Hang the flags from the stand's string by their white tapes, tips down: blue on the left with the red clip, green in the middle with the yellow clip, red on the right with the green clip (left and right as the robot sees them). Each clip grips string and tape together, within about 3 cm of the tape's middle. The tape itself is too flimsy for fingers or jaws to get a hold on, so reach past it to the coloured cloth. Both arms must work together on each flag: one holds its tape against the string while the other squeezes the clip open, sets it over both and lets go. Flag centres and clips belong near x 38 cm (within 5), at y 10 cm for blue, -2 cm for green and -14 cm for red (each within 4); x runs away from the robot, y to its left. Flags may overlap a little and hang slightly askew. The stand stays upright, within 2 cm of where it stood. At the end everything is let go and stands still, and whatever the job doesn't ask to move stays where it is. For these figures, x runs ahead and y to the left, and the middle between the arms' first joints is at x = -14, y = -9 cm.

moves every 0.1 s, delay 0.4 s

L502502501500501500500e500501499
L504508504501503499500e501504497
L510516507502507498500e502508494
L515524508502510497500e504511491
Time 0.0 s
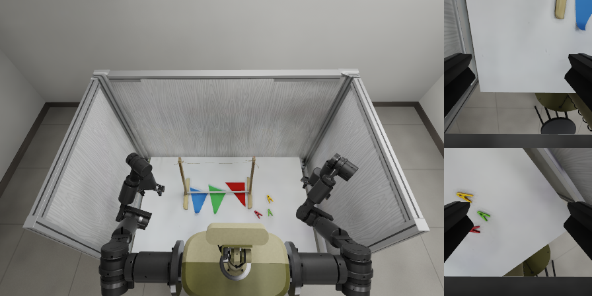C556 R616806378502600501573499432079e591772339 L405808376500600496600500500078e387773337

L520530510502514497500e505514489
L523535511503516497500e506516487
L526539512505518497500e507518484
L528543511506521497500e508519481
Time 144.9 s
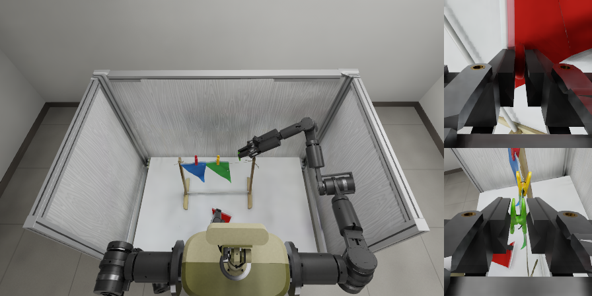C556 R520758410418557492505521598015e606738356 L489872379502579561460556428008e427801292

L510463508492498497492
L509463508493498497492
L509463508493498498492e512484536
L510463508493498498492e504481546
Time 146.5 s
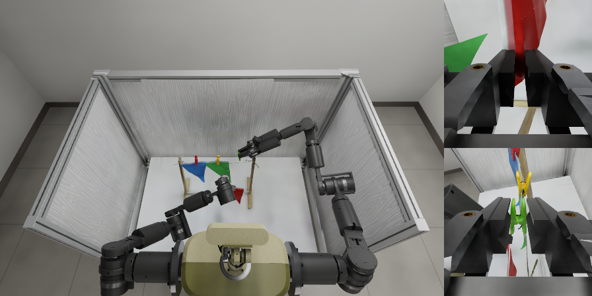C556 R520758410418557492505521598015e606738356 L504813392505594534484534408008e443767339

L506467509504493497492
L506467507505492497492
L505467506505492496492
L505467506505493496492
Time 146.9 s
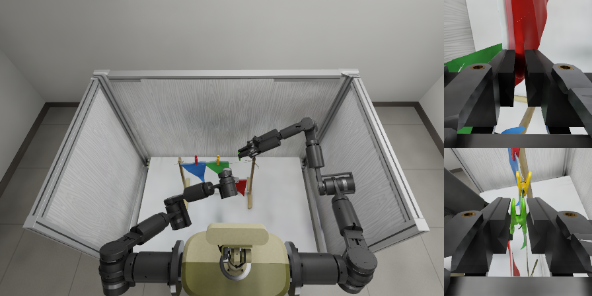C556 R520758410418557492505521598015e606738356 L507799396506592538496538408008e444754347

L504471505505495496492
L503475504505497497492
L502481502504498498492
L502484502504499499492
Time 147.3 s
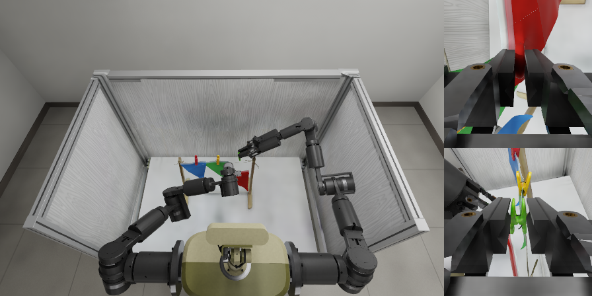C556 R520758410418557492505521598015e606738356 L509786399505589545510544411008e444744351

L500492501
L500497500
hold
hold
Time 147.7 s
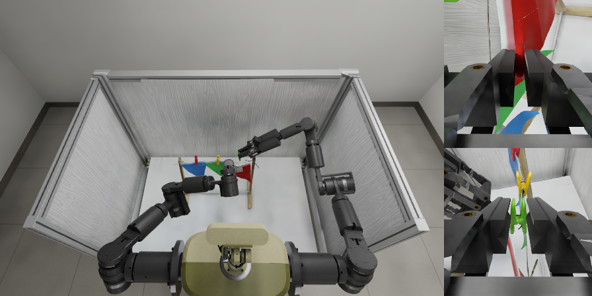C556 R520758410418557492505521598015e606738356 L510777400507586551515549414008e444739353

hold
hold
hold
hold
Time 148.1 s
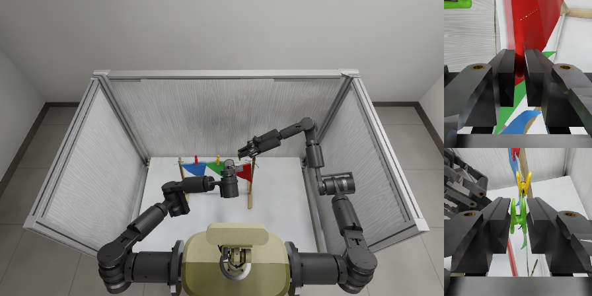C556 R520758410418557492505521598015e606738356 L511776400507586551514550415008e444738353

hold
hold
hold
hold
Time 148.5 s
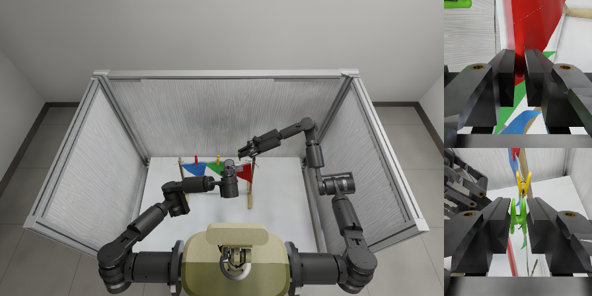C556 R520758410418557492505521598015e606738356 L511776400507586551514550415008e444738353

hold
hold
hold
hold
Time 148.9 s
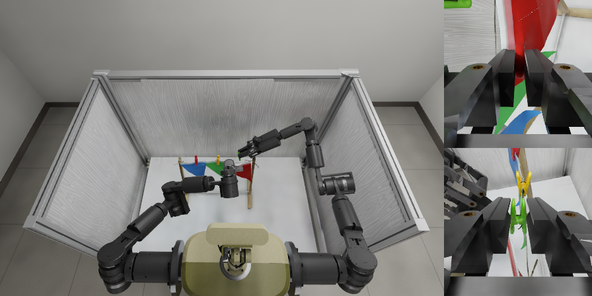C556 R520758410418557492505521598015e606738356 L511776400507586551514550415008e444738353

hold
hold
hold
hold
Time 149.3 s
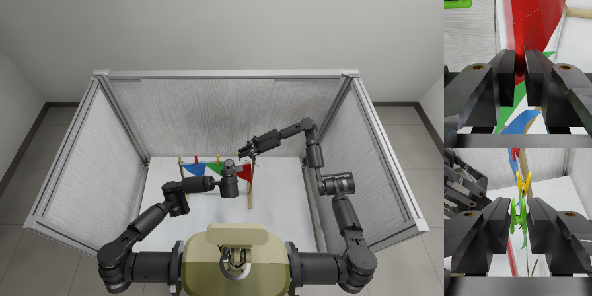C556 R520758410418557492505521598015e606738356 L511776400507586551514550415008e444738353

hold
hold
hold
hold
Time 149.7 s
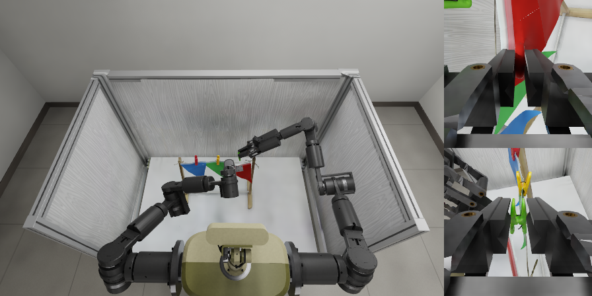C556 R520758410418557492505521598015e606738356 L511776400507586551514550415008e444738353

hold
hold
hold
R500501501 L500500502
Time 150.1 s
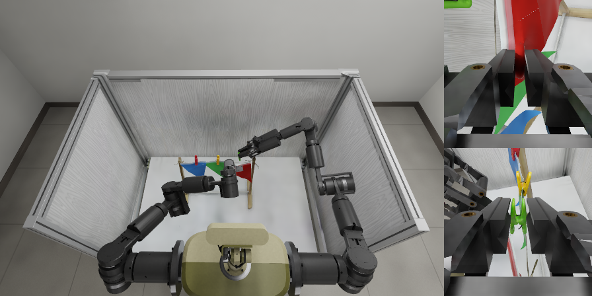C556 R520758410418557492505521598015e606738356 L511776400507586551514550415008e444738353

L500499505
R499501501 L500499506
L501499505
R499501501 L501500504
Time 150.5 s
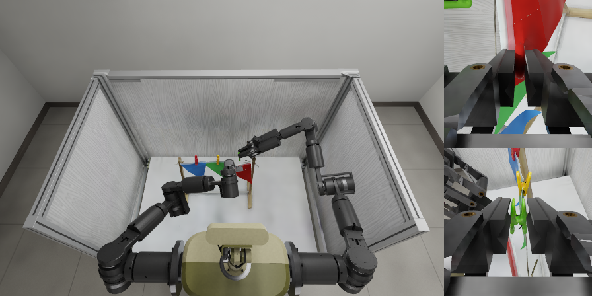C556 R520759410418557492505521598015e606738356 L510776400507586551514550415008e444738353

R499502501 L500500503
L500500503
R500501500 L500500503
L500499503
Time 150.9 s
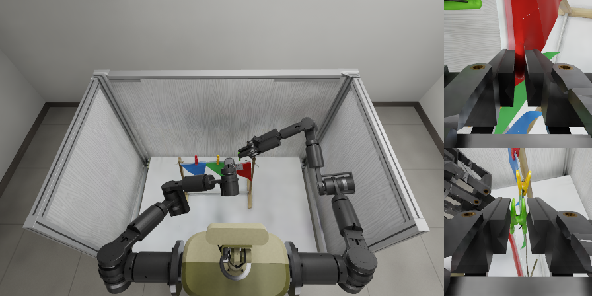C556 R519759410418557492505521598015e606738356 L511776402507586551515550415008e444737353

R500501500 L500499503
R500502500 L500500503
L500500502
L500500502
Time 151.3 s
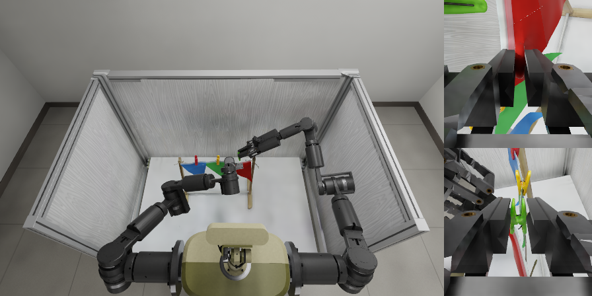C556 R519759410418557492505521598015e606738356 L511776403507586551515550415008e444736353

R500501500 L500500502
R500502500 L500500502
R500503500
R500503500 L500500501
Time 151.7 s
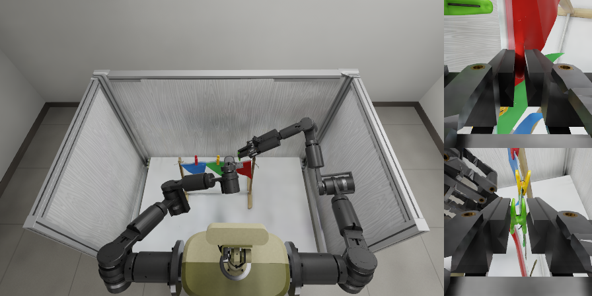C556 R519759410418557492505521598015e606738356 L511776404507586551514550415008e444736354

R500502500 L500500502
R500503500
R500502500
hold
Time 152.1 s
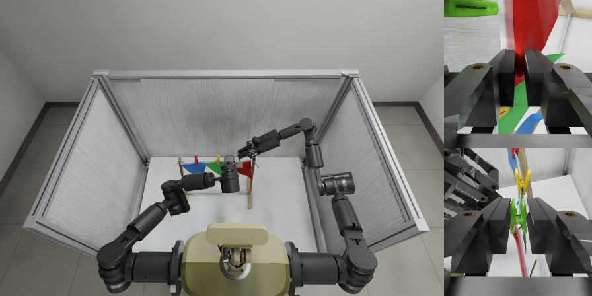C556 R519760410418557492505521598015e606739356 L511776405507586551514550415008e444736354

hold
hold
hold
R501501501
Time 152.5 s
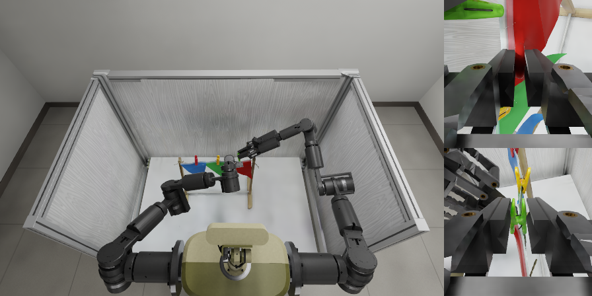C556 R519761410418557492505521598015e606739355 L511776405507586551514550415008e444736354

R500502500
R500503500
R500503500
R500503500
R501503500
R501502500
R500502500
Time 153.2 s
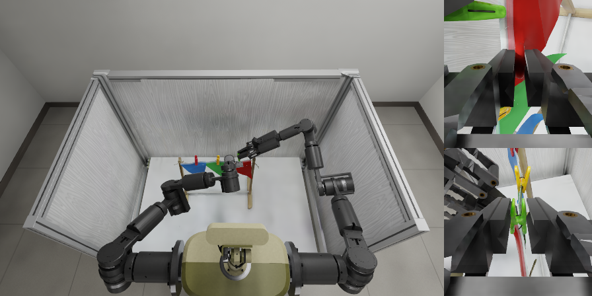C556 R519762410418557492505521598015e606739355 L511776405507586551514550415008e444736354

R500503501
R500503501
R500503500
R501503500
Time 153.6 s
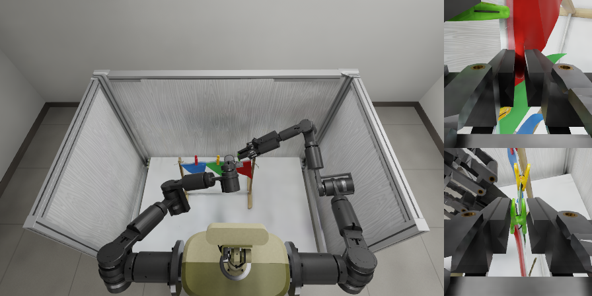C556 R519763410418557492505521598015e606740355 L511776405507586551514550415008e444736354

R501503500
R500502500
R500502500
R500503500
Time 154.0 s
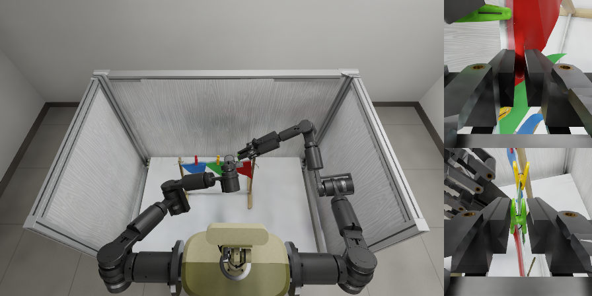C556 R519764410418557492505521598015e606741355 L511776405507586551514550415008e444736354

R500503500
R501503501
R501502501
R500502500
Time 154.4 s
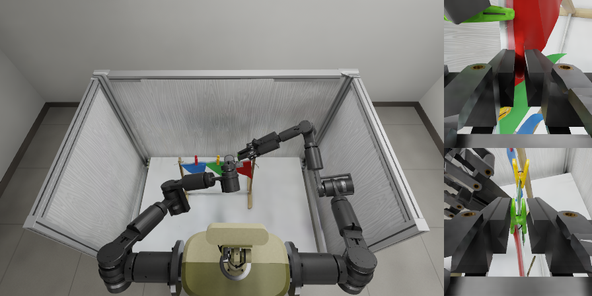C556 R519765410418557492505521598015e606741355 L511776405507586551514550415008e444736354

R500502500
R500503500
R501503500
R501503500
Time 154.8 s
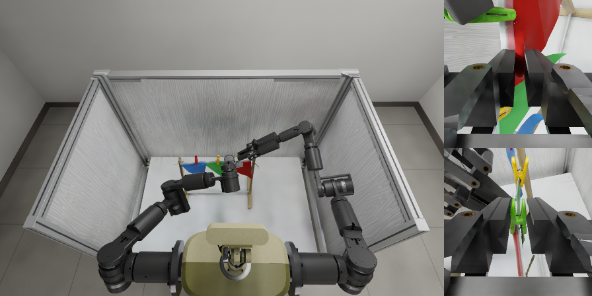C556 R519765411418557492505521598015e606741355 L511776405507586551514550415008e444736354

R500503500
R500503500
R501503501
R501503501
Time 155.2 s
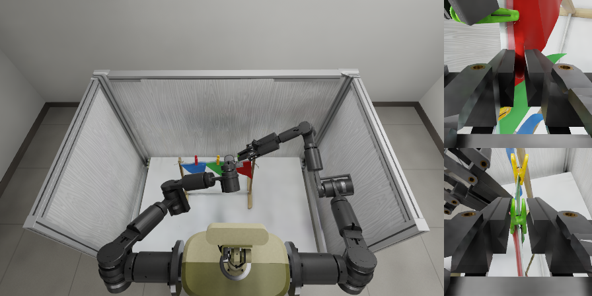C556 R519766410418557492505521598015e606742355 L511776405507586551514550415008e444736354

R500502500
R500502500
R500503500
R500503500
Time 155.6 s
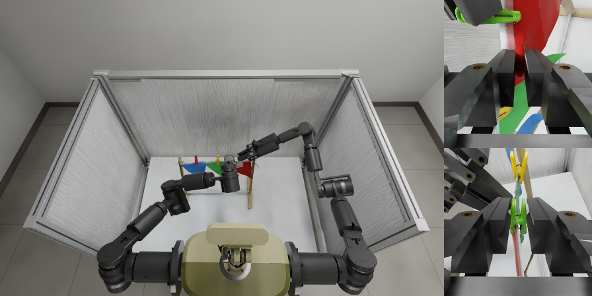C556 R519767411418557492505520598015e606743355 L511776405507586551514550415008e444736354

R501503500
R501503500
R500503500
R500503501
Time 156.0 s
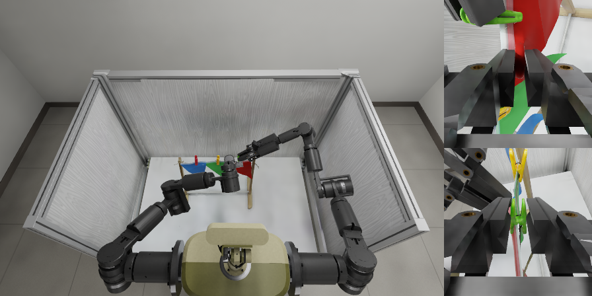C556 R519768411418557492505521598015e606743354 L511776405507586551514550415008e444736354

hold
hold
hold
hold
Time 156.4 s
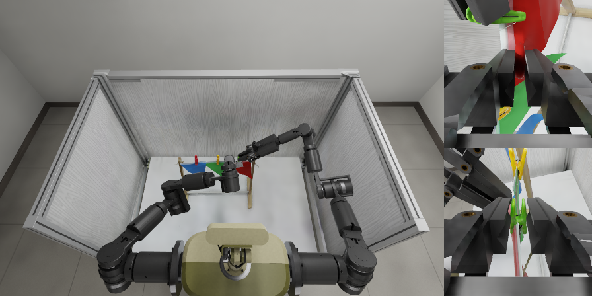C556 R520769411418557492505521598015e606744354 L511776405507586551514550415008e444736354

hold
hold
hold
hold
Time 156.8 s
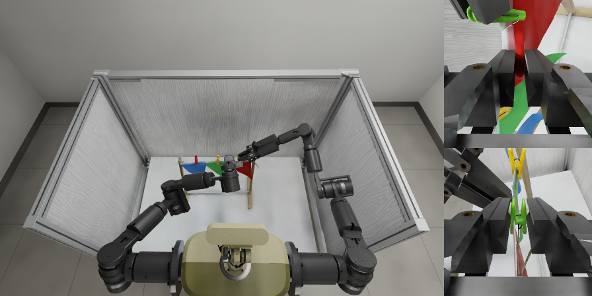C556 R520770411418557492505521598015e606744354 L510776405507586551515550415008e444736354

hold
R500500500500500500520
R500500500500500500520
R500500500500500500515
hold
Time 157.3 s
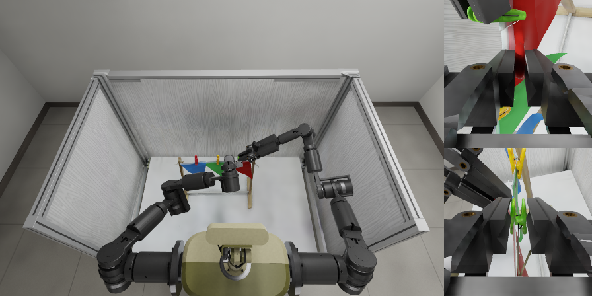C556 R520770411418557492505521598015e606744354 L510776405507586551515550415008e444736354

hold
hold
hold
hold
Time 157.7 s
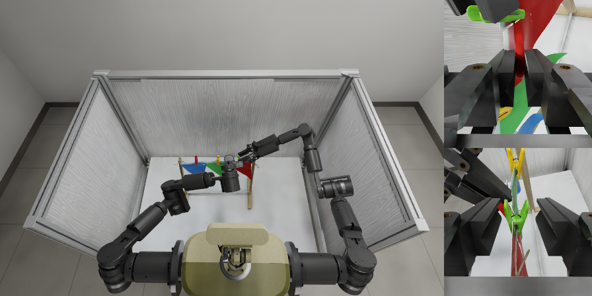C556 R520770411418557492505521598033e606744354 L510776405507586551515550415008e444736354

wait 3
L500500500500500500518
L500500501500500500518
L500500501500500500517
L500500500500500500506
hold
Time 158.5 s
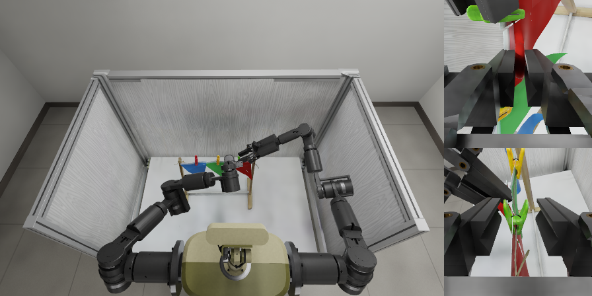C556 R520770411418557492505521598033e606744354 L510776405507586551515550415009e444736354

hold
hold
R510490500 L497490496
R520480499 L493480492
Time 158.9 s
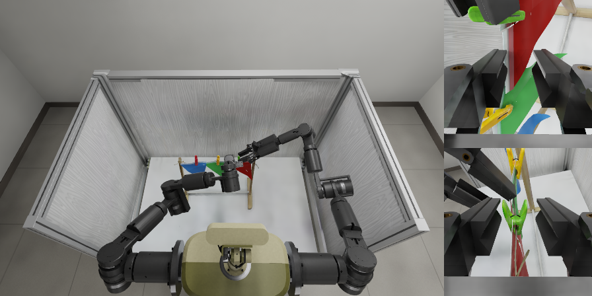C556 R520770411418557492505521598033e606744354 L511776405507586551514550415024e444736354

R524476500 L492477491
R524477501 L492477491
R524476501 L492476491
R524476500 L492476491
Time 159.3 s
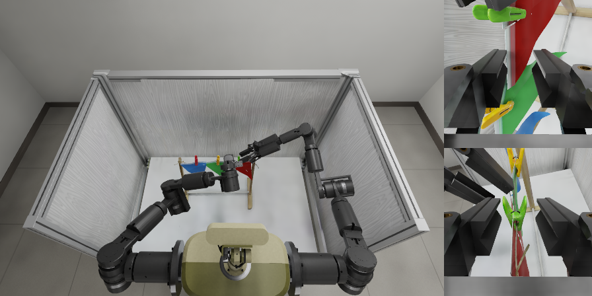C556 R524767411418557492505521598033e608742355 L509772404507586551514550415024e444734354

R514486500 L495486495
R504496500 L499496499
hold
hold
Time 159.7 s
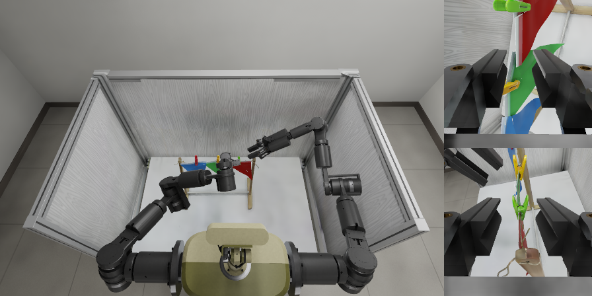C556 R534757411418557492505520598033e613738356 L506762400507586551514550415024e444730355

hold
hold
hold
hold
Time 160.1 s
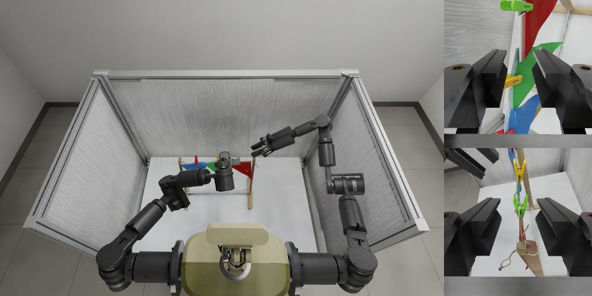C556 R535755411418557493505520598033e614736356 L506761400507585552514550415024e444728355

hold
hold
hold
hold
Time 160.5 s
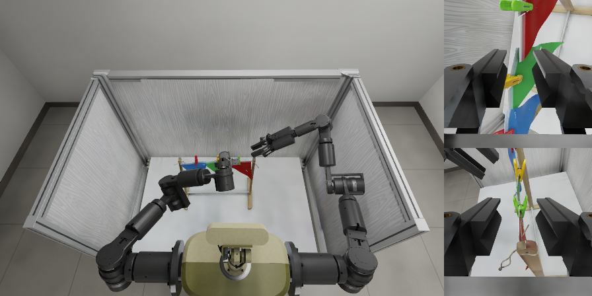C556 R535755411418557493505520598033e614736356 L506761400507585552514550415024e444728355

hold
hold
hold
hold
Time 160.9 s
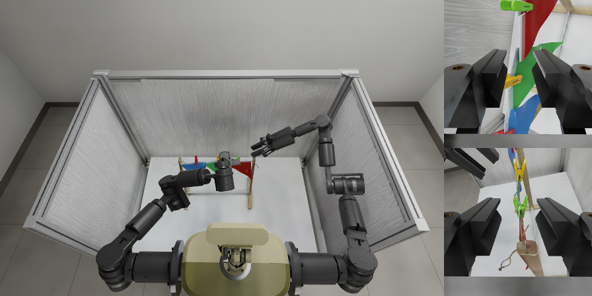C556 R535755411418557493505520598033e614736356 L506761400507585552514550415024e444728355

hold
hold
hold
hold
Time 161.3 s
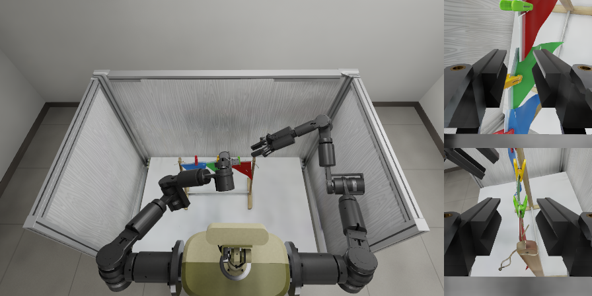C556 R535755411418557493505520598033e614736356 L506761400507585552514550415024e444728355

done
